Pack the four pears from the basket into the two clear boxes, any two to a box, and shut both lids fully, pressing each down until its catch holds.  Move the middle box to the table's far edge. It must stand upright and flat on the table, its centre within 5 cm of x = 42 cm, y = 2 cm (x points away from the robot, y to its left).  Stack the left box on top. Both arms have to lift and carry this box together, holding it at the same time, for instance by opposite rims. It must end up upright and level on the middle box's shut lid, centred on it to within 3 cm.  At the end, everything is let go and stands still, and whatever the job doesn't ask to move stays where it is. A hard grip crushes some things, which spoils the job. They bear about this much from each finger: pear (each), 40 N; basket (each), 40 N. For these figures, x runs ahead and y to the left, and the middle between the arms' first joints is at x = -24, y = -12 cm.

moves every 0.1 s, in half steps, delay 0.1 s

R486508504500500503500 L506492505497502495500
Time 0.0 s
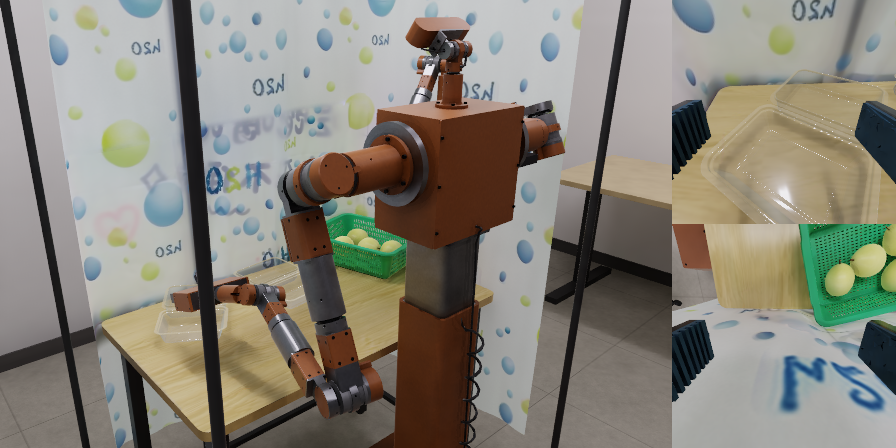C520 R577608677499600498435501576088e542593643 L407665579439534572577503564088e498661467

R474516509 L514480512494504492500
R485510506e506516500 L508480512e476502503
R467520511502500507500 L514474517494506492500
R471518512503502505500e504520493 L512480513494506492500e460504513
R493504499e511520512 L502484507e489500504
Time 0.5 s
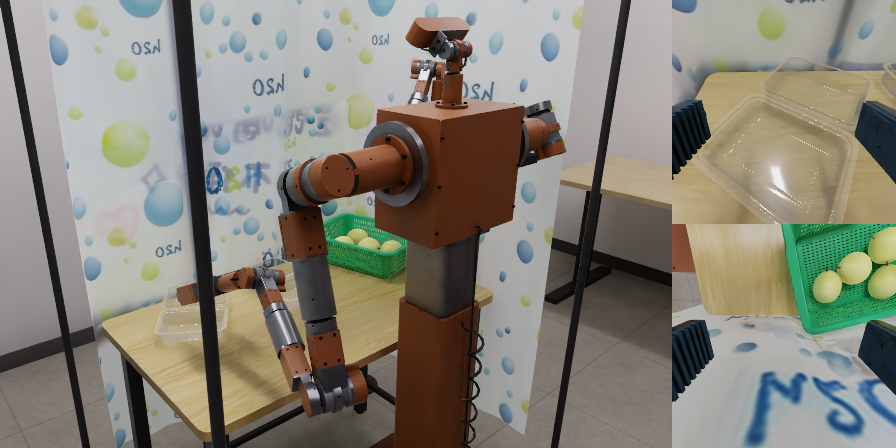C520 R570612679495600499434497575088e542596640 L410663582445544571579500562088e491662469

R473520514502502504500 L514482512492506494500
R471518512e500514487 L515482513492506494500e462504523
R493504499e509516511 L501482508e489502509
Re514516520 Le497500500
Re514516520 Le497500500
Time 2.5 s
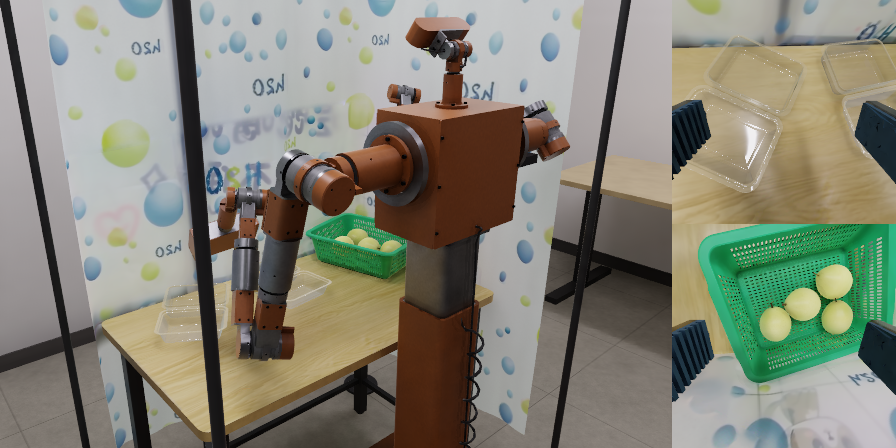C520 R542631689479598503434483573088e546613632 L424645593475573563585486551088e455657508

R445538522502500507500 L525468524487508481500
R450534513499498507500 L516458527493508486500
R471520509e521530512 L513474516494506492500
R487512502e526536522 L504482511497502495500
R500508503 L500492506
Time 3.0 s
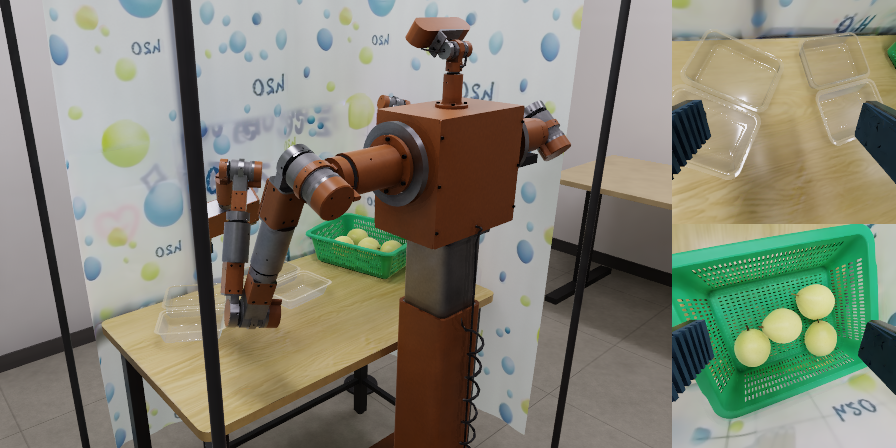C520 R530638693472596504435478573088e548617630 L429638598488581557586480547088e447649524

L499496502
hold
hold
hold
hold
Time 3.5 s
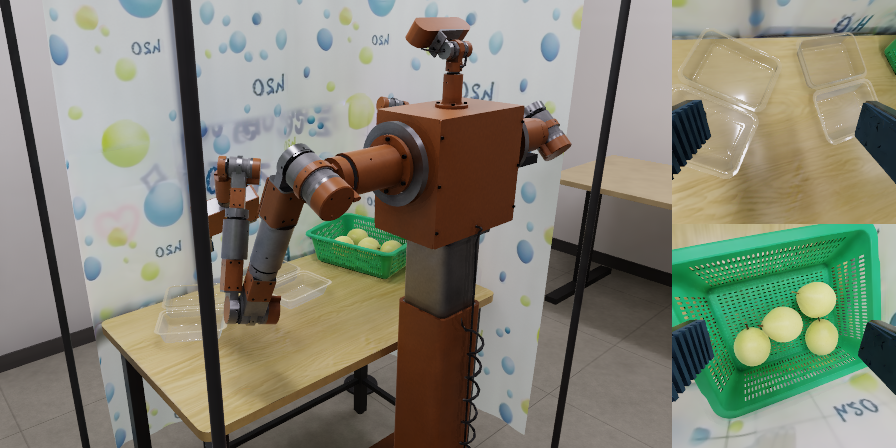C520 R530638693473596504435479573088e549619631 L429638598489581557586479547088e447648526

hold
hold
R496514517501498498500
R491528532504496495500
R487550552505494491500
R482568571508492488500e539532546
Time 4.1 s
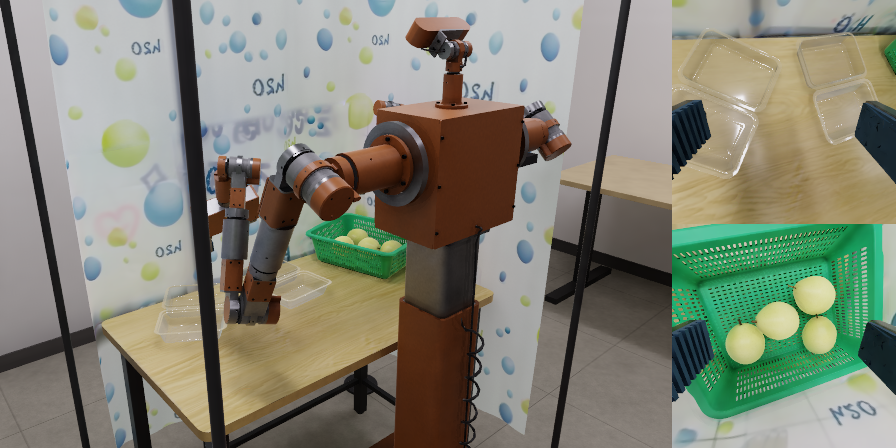C520 R528643698476597506433479571088e552621634 L429638598489581557586479547088e447648526

R481576581509490486500e544532556
R485582589509490484500
R485570579506492487500
R487560565506494490500
R492538543505496494500
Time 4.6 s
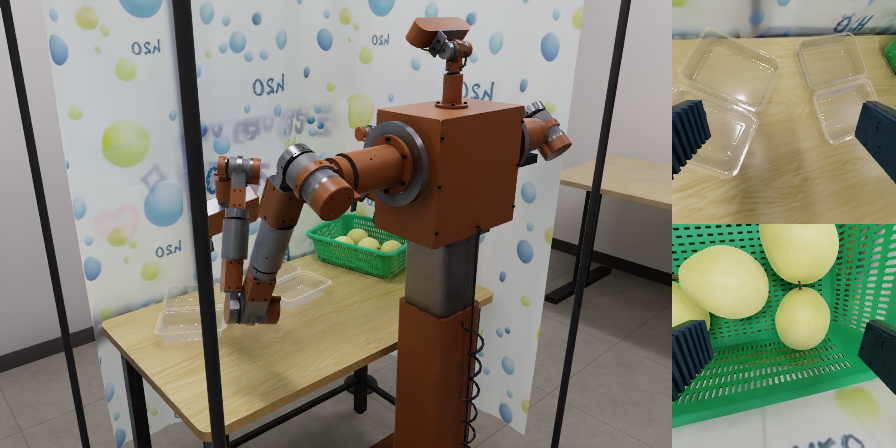C520 R522664719487598511425483564088e560626646 L429638598489581557586479547088e447648526

R498522521502496494500
R499512510
hold
hold
hold
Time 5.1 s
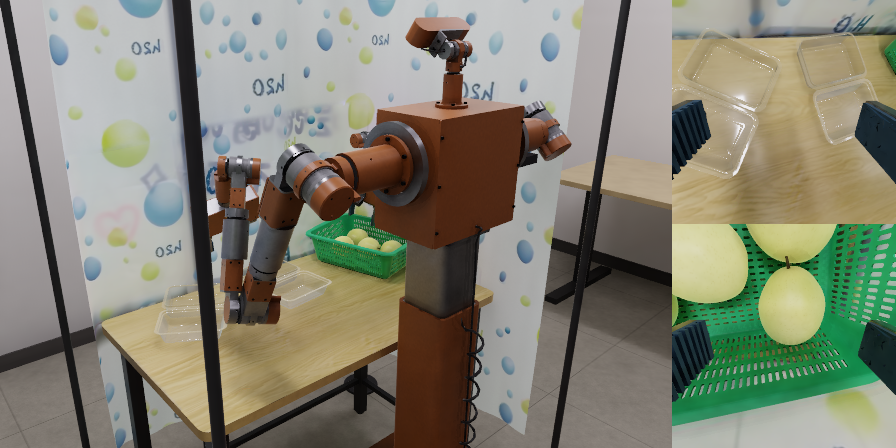C520 R522668724489599513423484562088e562625650 L429638598489581557586479547088e447648526

hold
R494522508499508502500
R488546514497514503500
R488558514497512500500
R488564514497512500500
R491562511499506502500
R496558507
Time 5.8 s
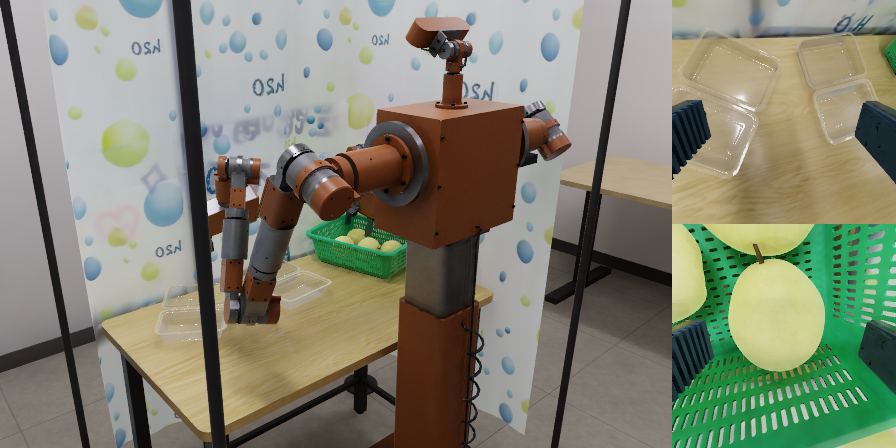C520 R518680728488598513430483569088e563625651 L429638598489581557586479547088e447648526

R498550506
R497540503
R499520502
R500506500
hold
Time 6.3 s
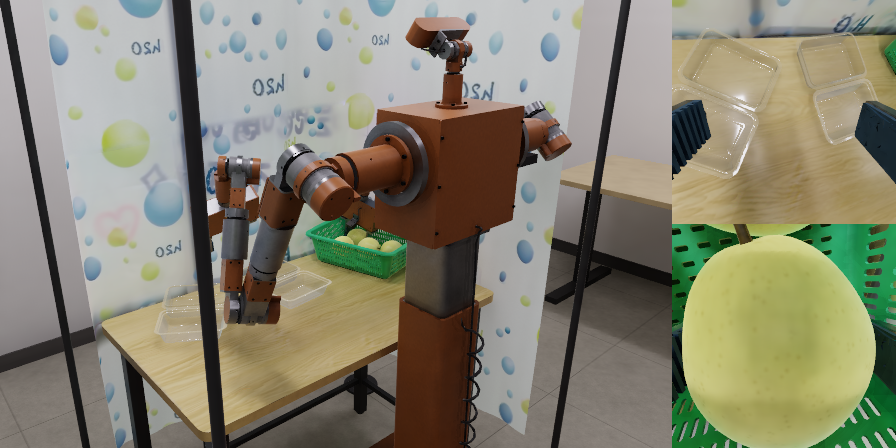C520 R517691728489599512430483569088e565627652 L429638598489581557586479547088e447648526

hold
hold
R502500501500500500494
R500500500500500500494
R500500500500500500489
R500500500500500500489
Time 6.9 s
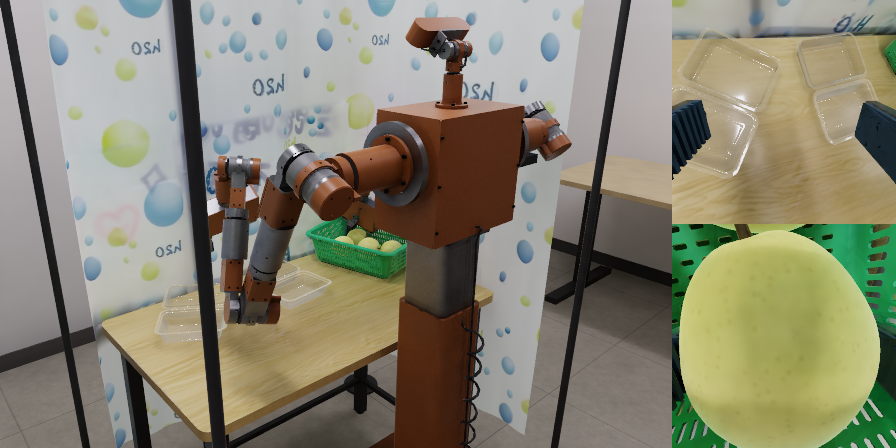C520 R517691728489599512430483569081e565627652 L429638598489581557586479547088e447648526

R500500500500500500489
R500500500500500500489
R500500500500500500489
R500500500500500500494
R500500500500500500494
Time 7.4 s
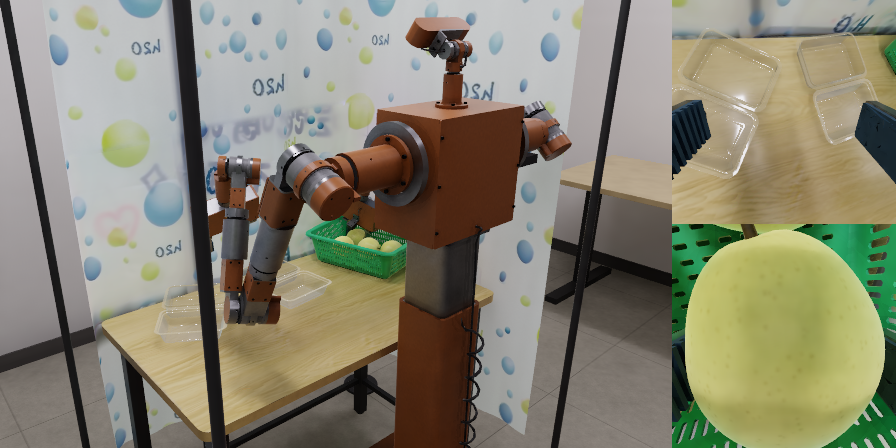C520 R517691728489599512430483569075e565627652 L429638598489581557586479547088e447648526

R501478498500500500494
R501456498500500500504
R501426498
R501400498
R496394492
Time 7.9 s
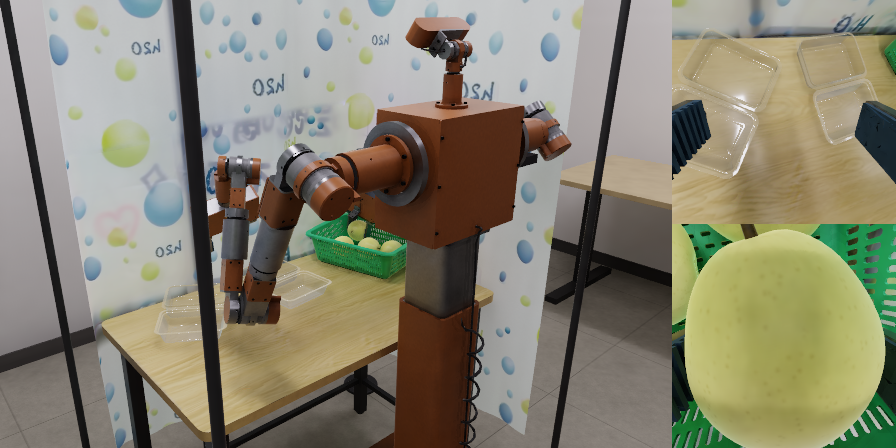C520 R518680727489599511430485570075e563625652 L429638598489581557586479547088e447648526

R493396484
R475428458500492500500
R461460435500486500500
R447484414500482500500
R440500397500480500500
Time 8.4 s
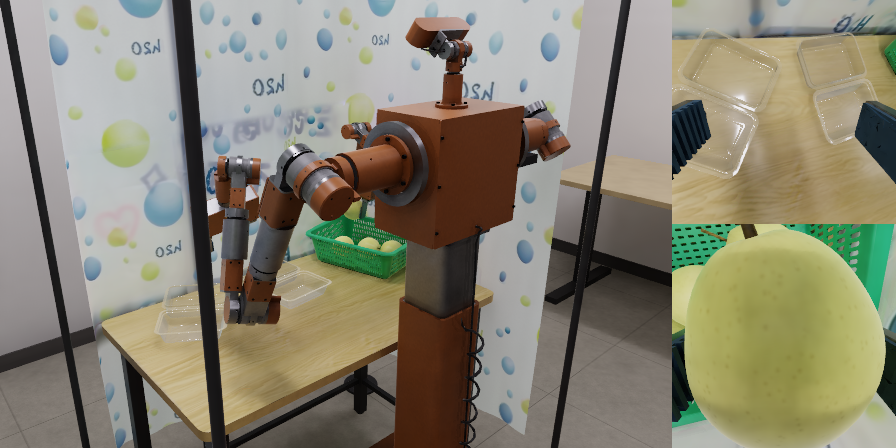C520 R512660717489599511426484565075e556619647 L429638598489581557586479547088e447648526

R437504389497478500500
R438504390497478500500
R437504392497480500500
R464504438498488499500e501512480 Le500500500
R492500485e515518516 Le500500500
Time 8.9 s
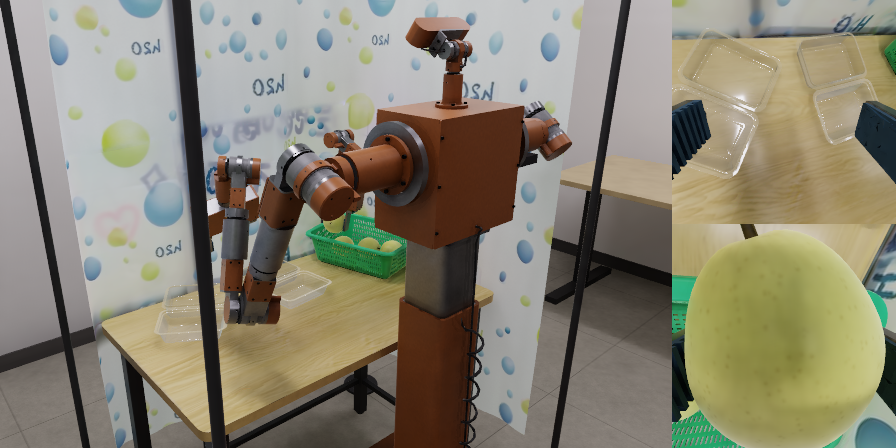C520 R497661689487599506414486550075e550622629 L429638598489581557586479547088e447648526

R478502458500492500500
R475502455500492500500e503510490 Le500500500
R491500482e511512515 Le500500500
R478504458501492498500
R475502455500490500500e502506494 Le500500500
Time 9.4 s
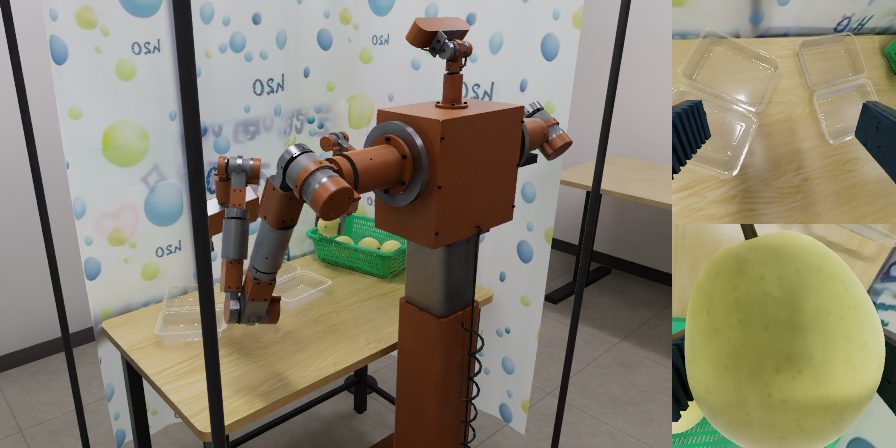C520 R493661681488599506412486545075e553625630 L429638598489581557586479547088e447648526

R465500436497488500500e501506493
R477502459500492500500e501504498 Le500500500
R465502439500488500500
R475502458501492498500e500500497 Le500500500
R491500482e509506521 Le500500500
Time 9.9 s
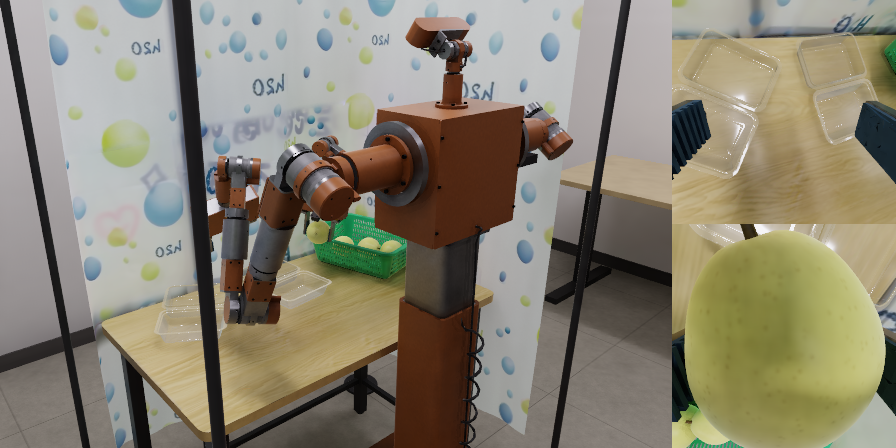C520 R484662666487599504408486536075e552626627 L429638598489581557586479547088e447648526

R477502459500492500500
R474502457500490500500e497498500 Le500500500
R465500436498488499500
R477502459501492498500e496494505 Le500500500
R490498484e506502521 Le500500500
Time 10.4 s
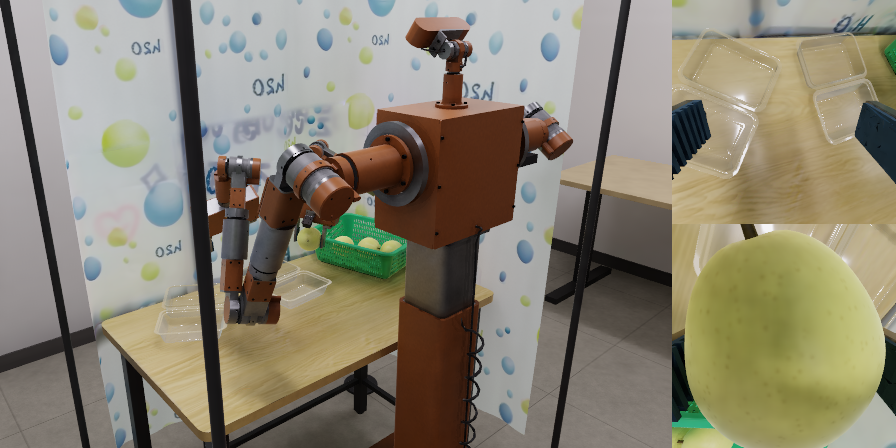C520 R478663654487599502405487529075e551625627 L429638598489581557586479547088e447648526

R475502461500492500500
R475500458500492500500e493490502 Le500500500
R466502438498482499500
R477504459501486498500e492488506 Le500500500
R493498484e503496521 Le500500500
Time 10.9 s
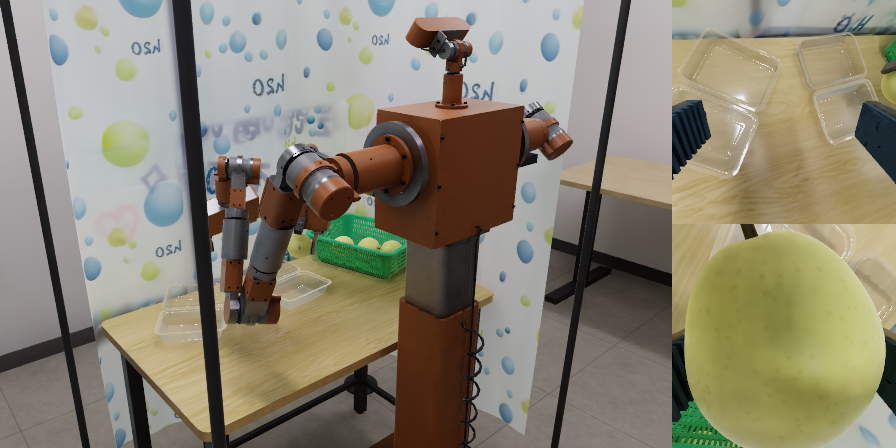C520 R471663642488599500403488520075e550622628 L429638598489581557586479547088e447648526

R474504460500484500500
R474504457500484500500e489482504 Le500500500
R478520458
R486522480e498496506 Le500500500
R483528462
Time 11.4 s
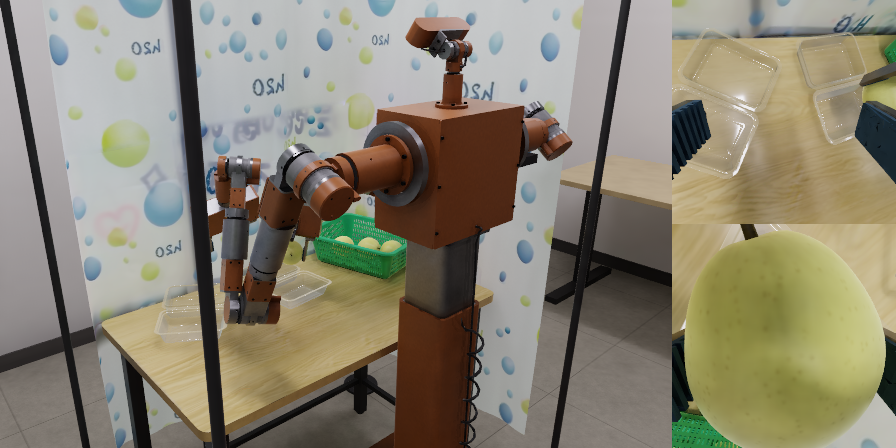C520 R466666633487599499402488512075e548620630 L429638598489581557586479547088e447648526

R484556473
R494576485
R501562496e512510520
R503542500e508504528
R502520510
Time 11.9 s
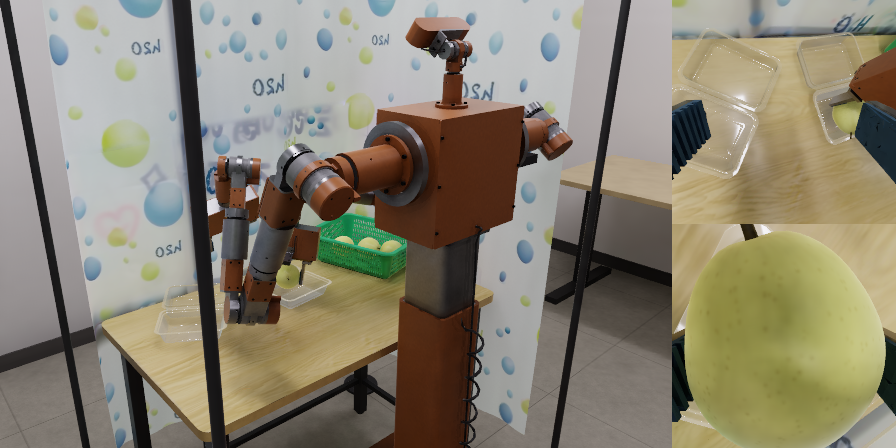C520 R464681628488599498401488512075e549622630 L429638598489581557586479547088e447648526

R502504501
hold
hold
R499520502
R500538503
R503538503
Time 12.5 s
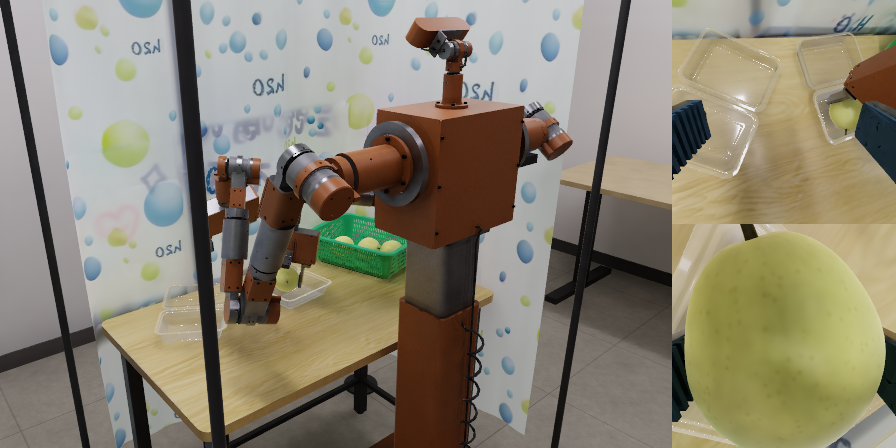C520 R463684629487599499402487512075e550622631 L429638598489581557586479547088e447648526

R503532503
R506528502
R505526504e508506512
R503516503e505502512
R502504504
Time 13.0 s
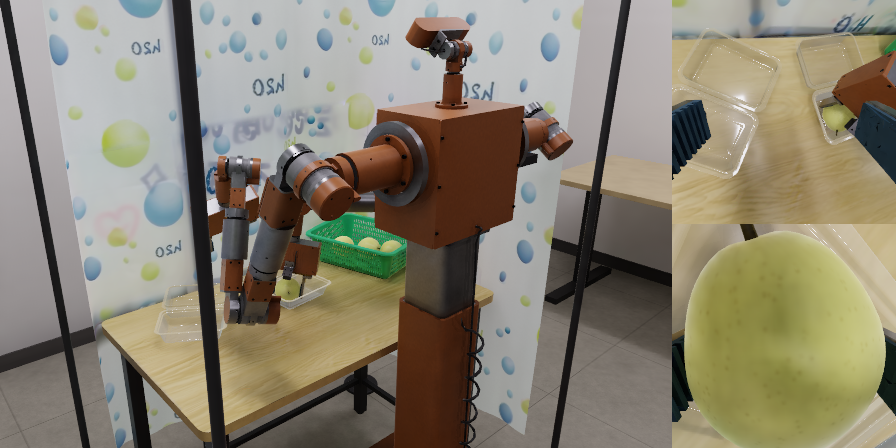C520 R463692629487599499402487512075e551624631 L429638598489581557586479547088e447648526

hold
hold
hold
R500500500499500502514
R500500500499500502507
hold
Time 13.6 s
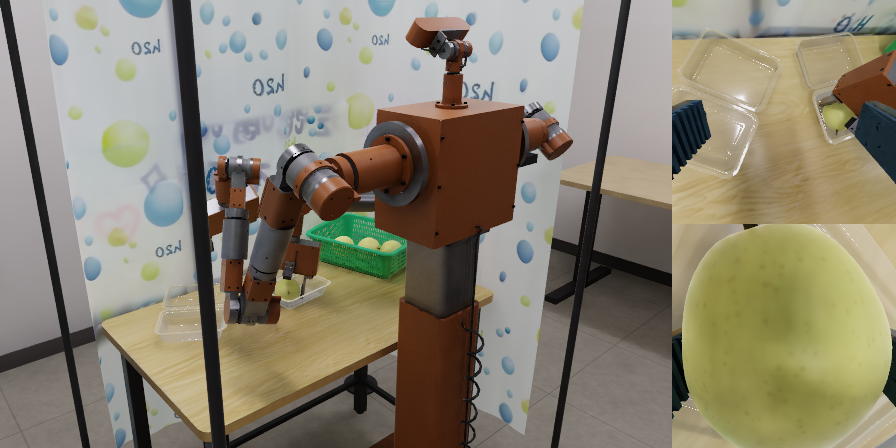C520 R464692630487599499402487512082e552624632 L429638598489581557586479547088e447648526

hold
hold
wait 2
R503476500
R507452501
R509422502
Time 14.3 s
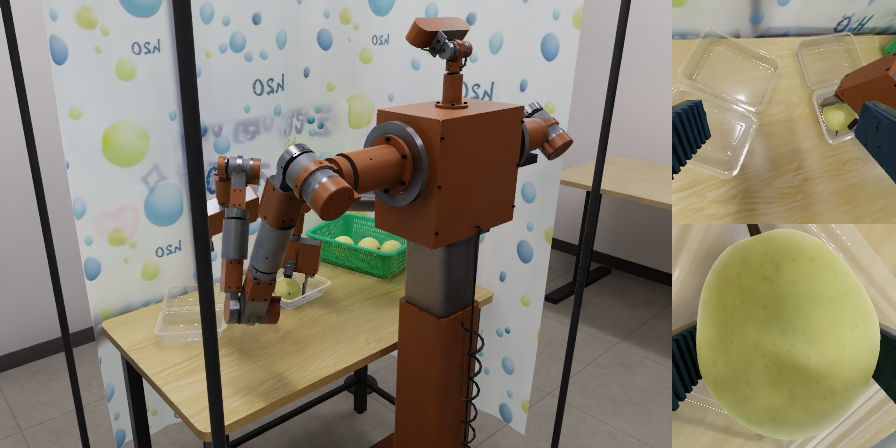C520 R465689629487599499402487512082e552624633 L429638598489581557586479547088e447648526

R509396505
R503396505
R502402507
R502430507
R499456504
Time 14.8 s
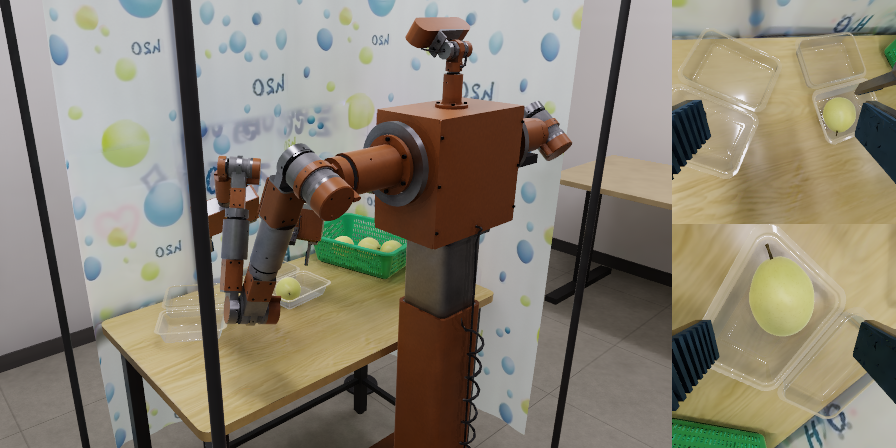C520 R466664631487599499402487512082e550619636 L429638598489581557586479547088e447648526

R499480502
R500496500e498492509
Re501496508
hold
hold
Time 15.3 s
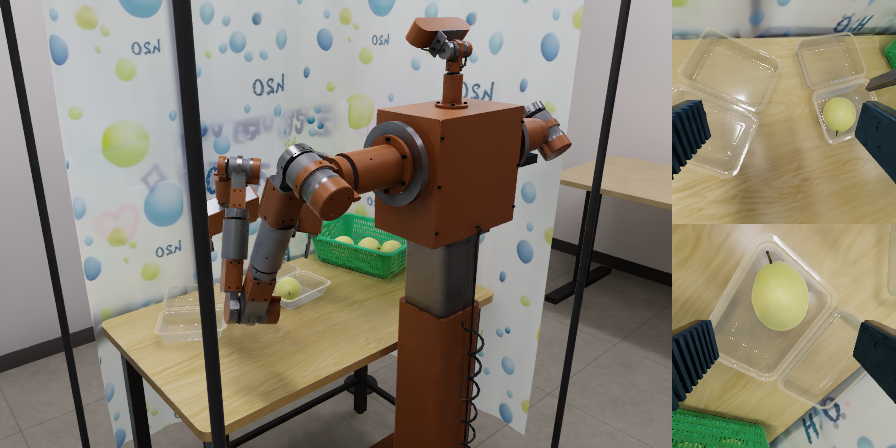C520 R467661631487599498402488512082e549617638 L429638598489581557586479547088e447648526

hold
R501498508500502500500e499498502
R507496535500510500500e503502505
R519494571500518497500e509508511
R531494602500526497500e514510517
R549494625500534497500e520516522
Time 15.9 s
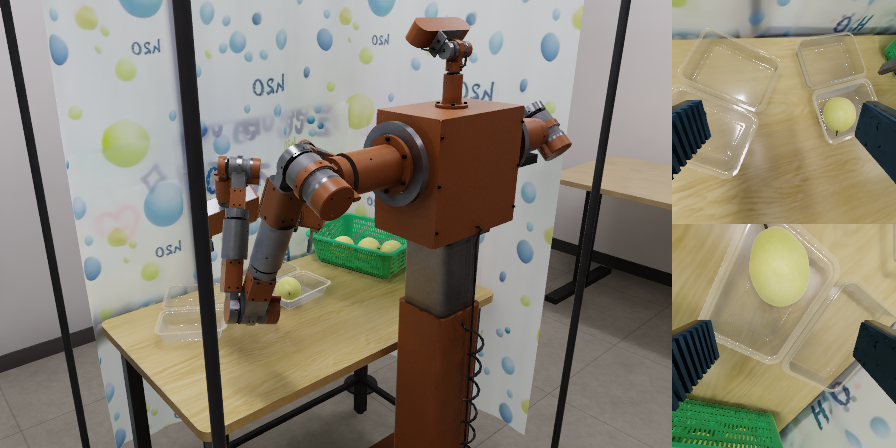C520 R470659642488599500403488522082e550618639 L429638598489581557586479547088e447648526

R571498642497540495500e523520522
R593504647496546492500e526520522
R616510645496550489500e529522525
R635516635493552486500e530522523
R649522618490554487500e530520520
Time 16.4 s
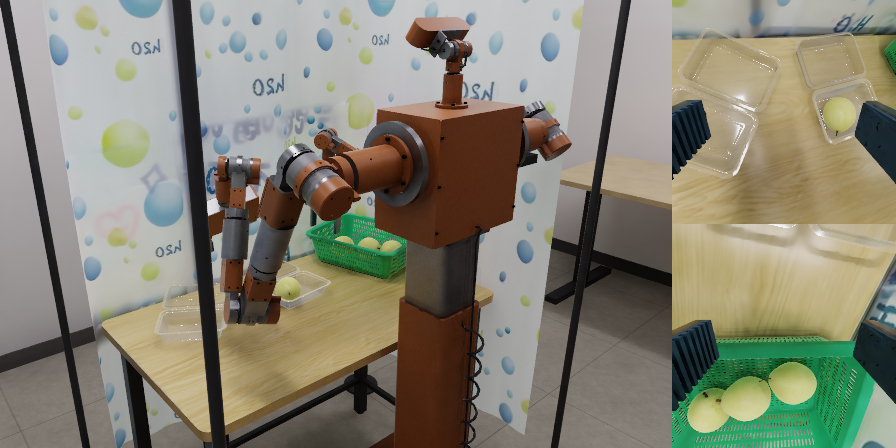C520 R494660681497600502420496560082e556622646 L429638598489581557586479547088e447648526

R654524597489552485500e529520519
R648524570489548485500e525516516
R633522547488542487500e522516514
R613518530489534488500e519512511
R584512516492526491500e515508507
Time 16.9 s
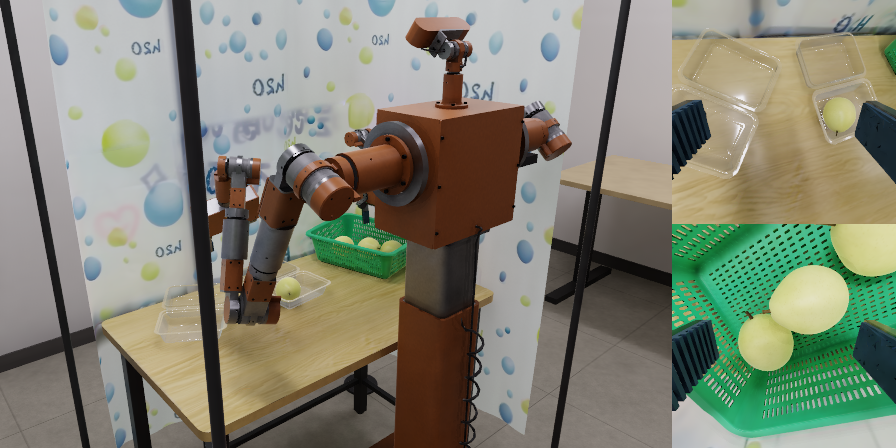C520 R533665702509599490455513588082e563627650 L429638598489581557586479547088e447648526

R547506506495516496500e507504504
R516502503e503502503
hold
hold
hold
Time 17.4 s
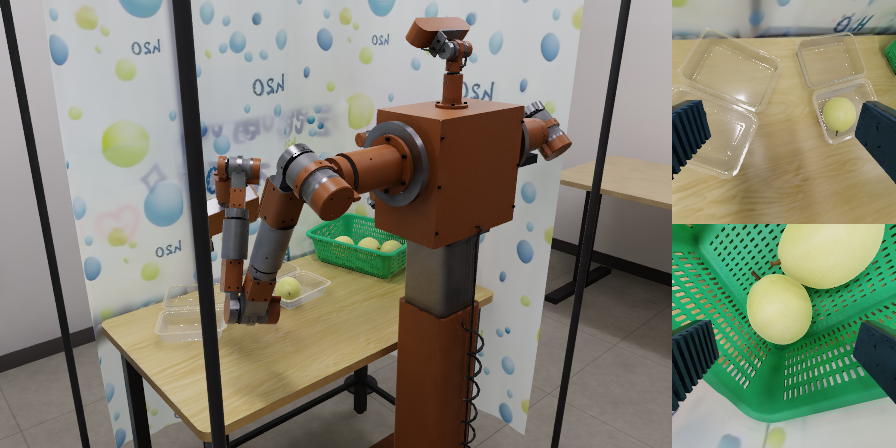C520 R543667704511598487465517592082e565629650 L429638598489581557586479547088e447648526

hold
R504524495500498500506
R509550489498498499506
R512562486
R510566485
R509564486
R509560489
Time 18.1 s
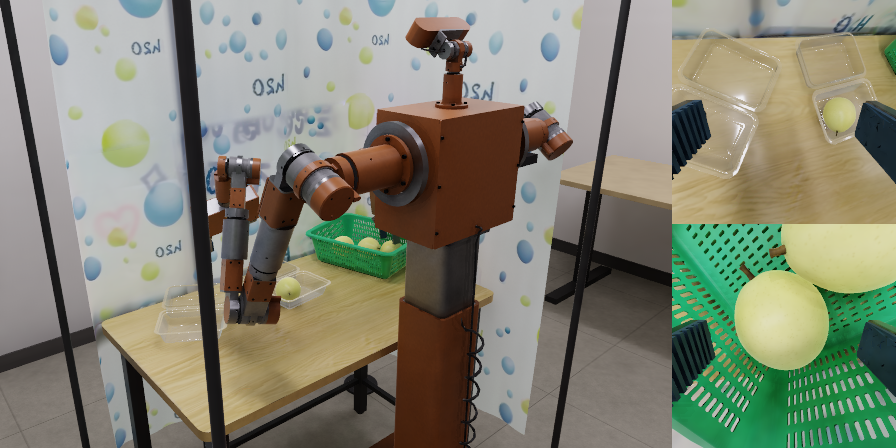C520 R545680701512598487464517592087e569635646 L429638598489581557586479547088e447648526

R508550491
R506542492
R503522497
R502504501
hold
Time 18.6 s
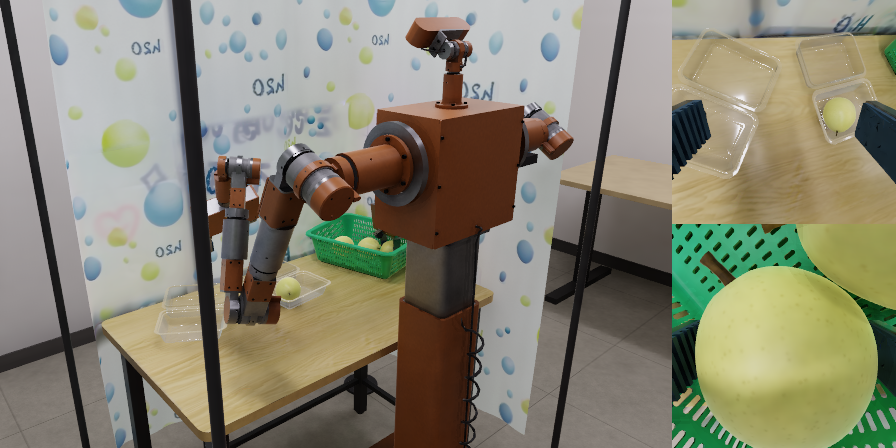C520 R546691699512598486464518591087e572639643 L429638598489581557586479547088e447648526

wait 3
R500500500500500500494
R500500500500500500494
R500500500500500500489
R500500500500500500489
R498500499500500500489
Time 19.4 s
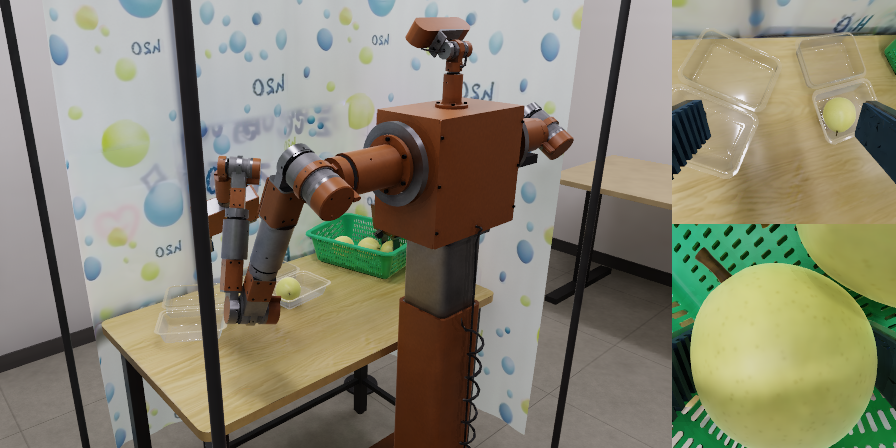C520 R546691699512598486464517592077e572639643 L429638598489581557586479547088e447648526

R500500500500500500489
R500500500500500500494
R500500500500500500494
R499478502503500503494
R499456502506500505504
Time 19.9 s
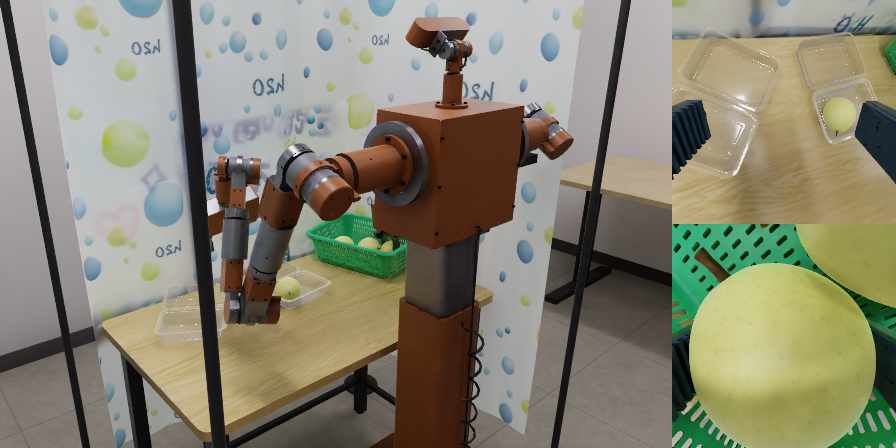C520 R546690699512598486464517592076e571639643 L429638598489581557586479547088e447648526

R497424503508500509500
R493398505511500512500
R485396503514500512500
R480400496512500510500
R470432483509496511500
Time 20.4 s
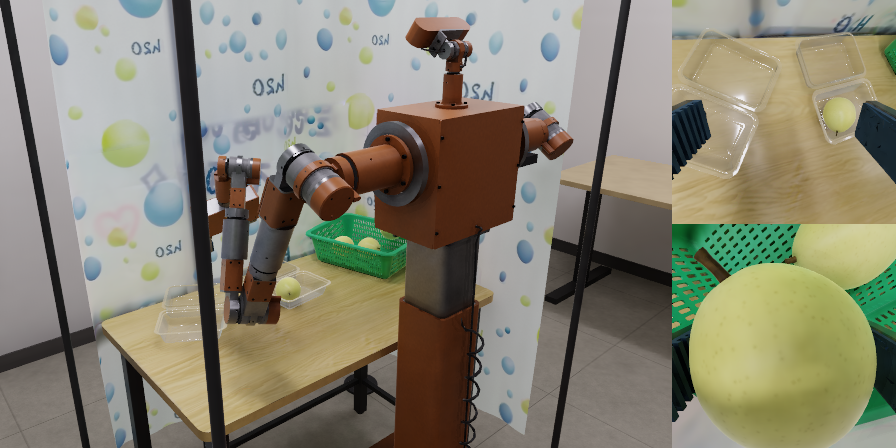C520 R544668699504600495463506593077e568636642 L429638598489581557586479547088e447648526

R461464475507492511500
R451486461502480510500
R444498455502470510500
R428504439502468510500
R411504425501466511500e494510464
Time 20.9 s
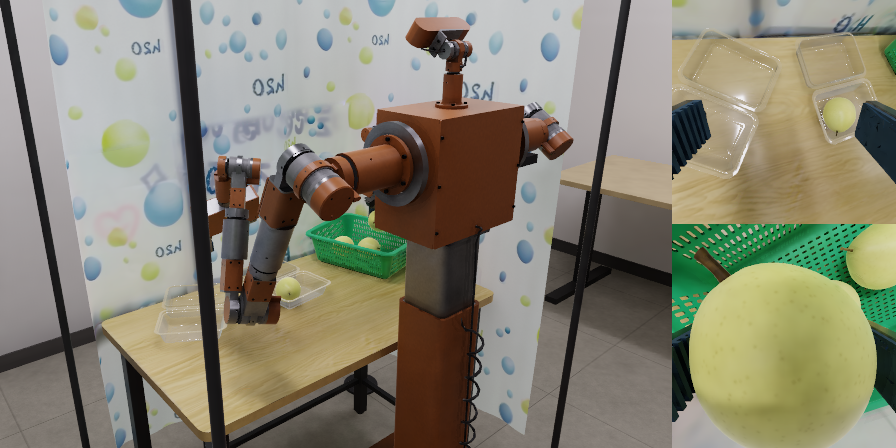C520 R532660690495600499448498585077e563634635 L429638598489581557586479547088e447648526

R407504418501464511500e496510468
R410506421502466510500
R405506420501466511500
R404504419501464511500
R408506420501464508500e498500493
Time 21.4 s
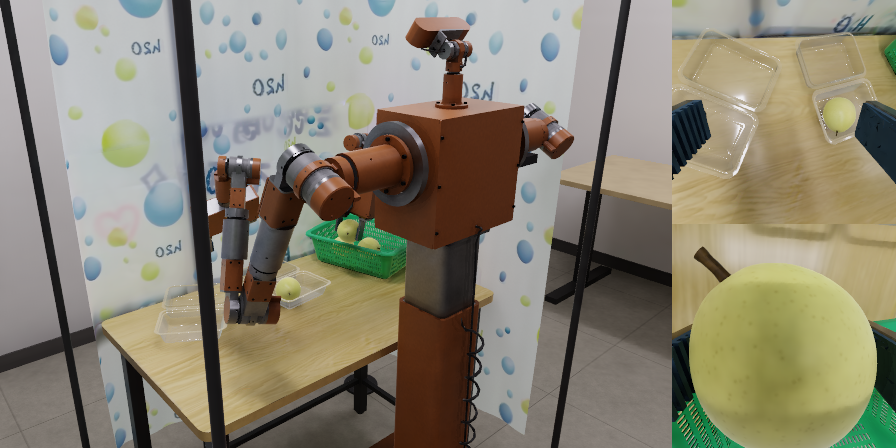C520 R506662668484599497423490563077e560635625 L429638598489581557586479547088e447648526

R410506421501466508500e502502507
R430506441502468510500
R443504449502470510500
R456504463501474508500
R465506470500476506500e510504535
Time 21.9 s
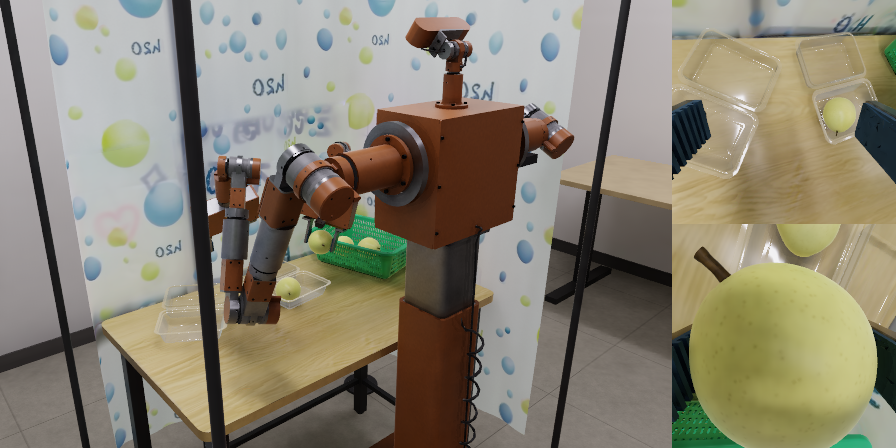C520 R485663651477597491409481536077e559634623 L429638598489581557586479547088e447648526

R463522469500488503500e513506534
R462538470
R476560479
R491576489
R500562497e529522522
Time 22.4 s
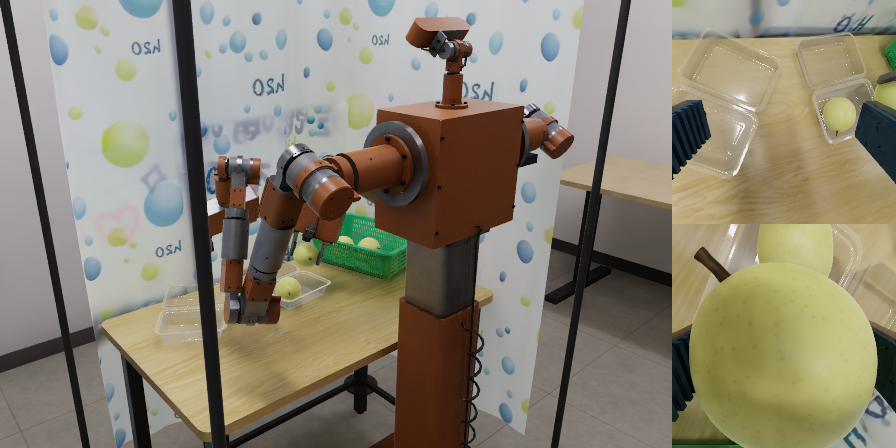C520 R476673643474596489407478529077e560635626 L429638598489581557586479547088e447648526

R503542500e525516529
R503520505
R502504501
hold
hold
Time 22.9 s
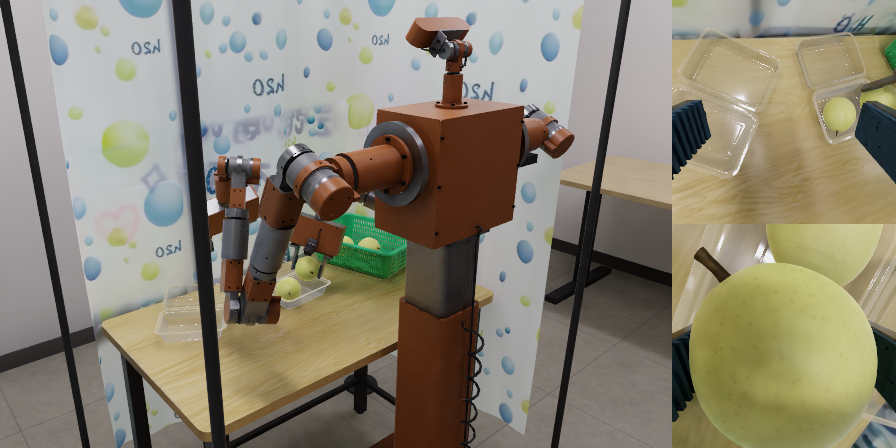C520 R477682643476596489406480529077e564639629 L429638598489581557586479547088e447648526

R498520499
R498540499503500500500
R501538498
R500532497e513508516
R498530496e513506519
R498526499
